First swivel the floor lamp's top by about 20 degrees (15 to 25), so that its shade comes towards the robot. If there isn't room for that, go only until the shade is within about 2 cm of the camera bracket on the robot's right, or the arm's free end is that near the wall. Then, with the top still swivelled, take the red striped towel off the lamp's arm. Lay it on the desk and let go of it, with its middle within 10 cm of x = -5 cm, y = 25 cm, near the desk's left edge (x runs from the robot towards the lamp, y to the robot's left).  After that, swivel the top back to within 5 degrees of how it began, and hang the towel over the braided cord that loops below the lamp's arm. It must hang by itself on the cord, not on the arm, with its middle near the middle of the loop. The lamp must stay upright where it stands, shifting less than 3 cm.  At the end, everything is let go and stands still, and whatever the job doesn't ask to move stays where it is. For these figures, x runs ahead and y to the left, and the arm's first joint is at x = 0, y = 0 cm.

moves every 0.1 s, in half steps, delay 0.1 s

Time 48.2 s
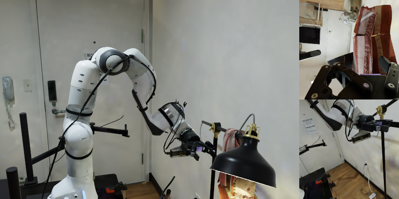C515 R560638526537522410591509540082e455540555

R452422556550504520500
R468412554551508518492
R484412551550510514492
R506408548550514512487
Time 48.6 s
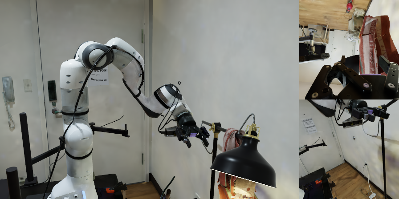C515 R552627533528546416593509536077e441535550

R525408547549516510493
R543414539547520511487
R555420529546522513492
R570434523545524511494
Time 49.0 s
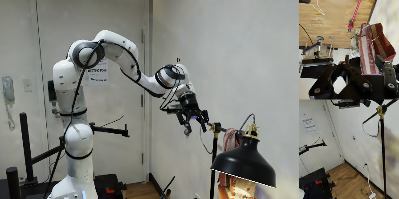C515 R552614540518568429596505529061e434533547

R582448521544524507500
R600468518544526506500
R608482513541526504500
R592494507528520504500
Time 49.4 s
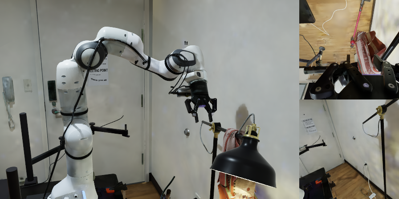C515 R559605543510584446598501519058e439534547

R587500505525518505500
R579504505522516504500
R575502506524514503500
R567500500520512502500
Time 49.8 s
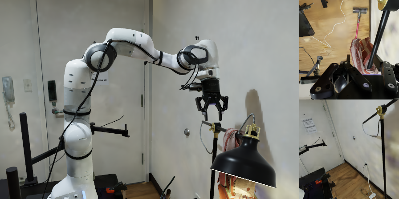C515 R569604545505591458599499511058e449537548

R555508496514510504500
R546514492509508503500
R538520493507506504500
R533522492505506503500
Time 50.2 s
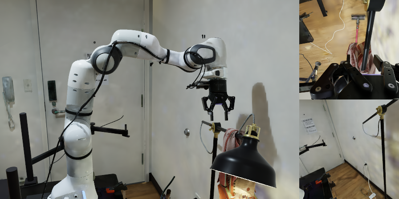C515 R574605545504594466600499507058e455539549

R533522490505504503500
R533522490504504501500
R533520490
R531516491
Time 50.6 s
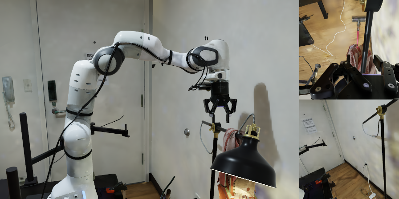C515 R576607545502595468600500505058e457540549

R529512493
R529508493
R527508494
R527508494
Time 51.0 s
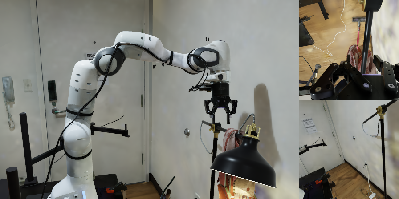C515 R576608544501595468600500504058e458540549

R525508494
R520506496
R512502498
R504500501
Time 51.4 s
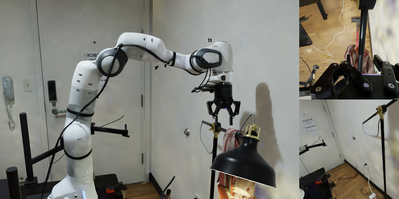C515 R579609543502595468600499504058e460541549

hold
R496498501
R494498502
R494498502
R494498502
R494498502
R494498502
R494498502
R494498502
R493506492
R492514480
R491522471
R490530461501500502500
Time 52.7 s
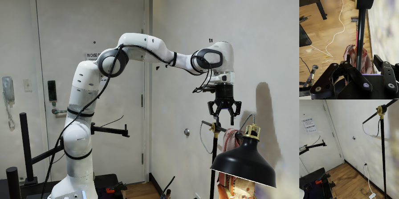C515 R580610543502595468600499504058e461542549

R489532457
R489532457
R491524471500500500460
R490516482502500499460
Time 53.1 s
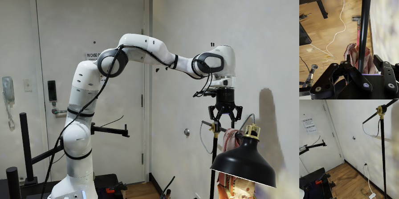C515 R580613538501595468600501504057e461542548

R491508492502500499460
R493504496501500498460
R494504495499500498465
R494504494499500498475
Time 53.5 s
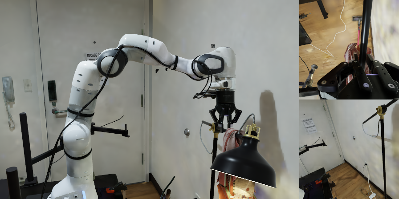C515 R579614537500595468600501503021e461542548

R492504494500500500485
R492504494500500500485
R492504494500500500485
R494504494
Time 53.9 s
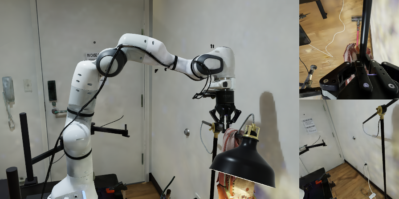C515 R579614537502595469600499504016e460541548

R494504494
R494504494
R494504495
R489512493505506503490
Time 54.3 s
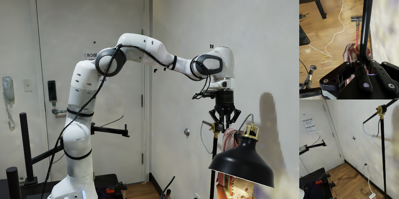C515 R579614537502595469600499504016e459541547

R485518492509510503490
R481526493516514504490
R479532492518514503490
R479540494518516503490
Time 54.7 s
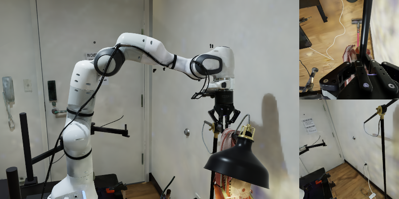C515 R577614536501596474600499501016e458540547

R480546496518516503490
R479552500518516503490
R480554502518516503490
R480556502517516501490
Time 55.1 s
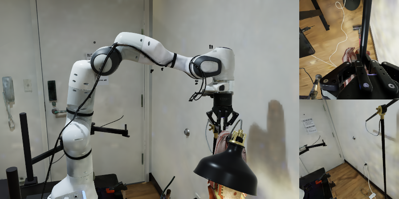C515 R575616536500599483600499494016e456539545

R478556503517516501490
R477558501517516501490
R475562499516516504490
R472564498512514507490
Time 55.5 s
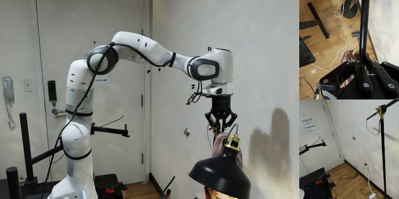C515 R574617537503600492599496488016e453538544

R468570499511514509490
R465574500512514511490
R463578501512516513490
R463578501510514514490
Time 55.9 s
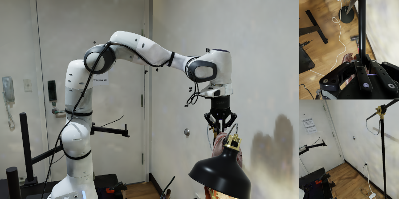C515 R574618537507600498599493484016e451537543

R461578502507510517490
R461578502503508518490
R461578502504508520490
R460578500502508520490
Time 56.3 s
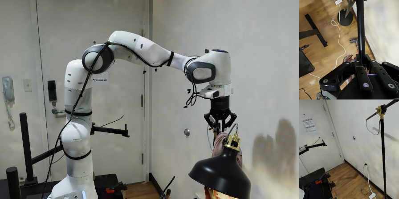C515 R574618537509600500598492482017e450537542

R460578500502508520490
R460578500502508520490
R460578500502508520490
R460578500502508520490
R460578500502508520490
R460578500502508520490
R460578500502508520490
R460578500502508520490
R500500500500500500490
hold
R506492498
R506492498
R506492498
R506492498500500500540
R506492498500500500540
R506492498500500500540
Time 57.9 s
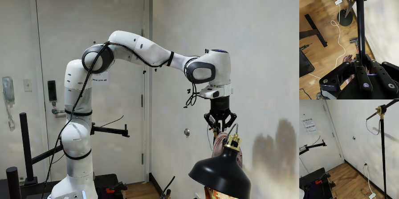C515 R574618536509600500598491482022e450537542

R506492505500500500531
R507492510500498500522
R507492510500498500513
R507492510
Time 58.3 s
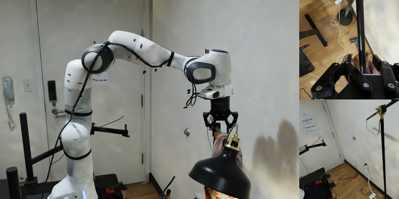C515 R574618535509600500598492482056e450537542

R507494510
R506498506
R506502505
R504504501
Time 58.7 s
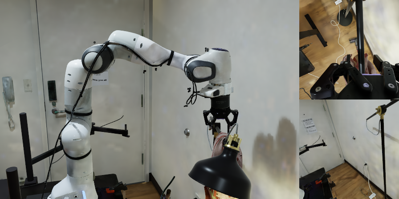C515 R574616537509600500598491483058e450537542

R504504501
R504504499
R504504499
R502476501489500505500
R501446502478498511500
R500420500467496514500
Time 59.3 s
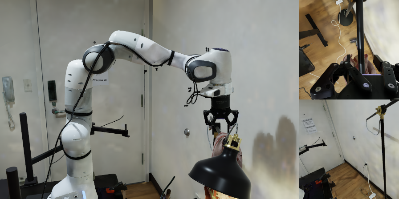C515 R574615537507600499598493484058e451537543

R503408495461496516500
R503412470462498514500
R505418446466500511500
R504438417475504506500
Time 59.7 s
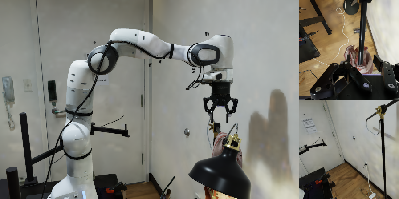C515 R572603537499599485599499489058e454538545

R501454401484504503500
R502472410490502501500
R497478403492500500500
R494478399494500500500
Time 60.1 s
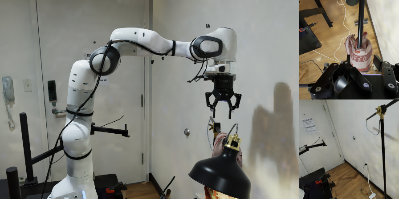C515 R572596527497598479599500488058e456539544

R494480412494500500500
R493482414494500500500
R493486423494498500500
R493488429494498502500
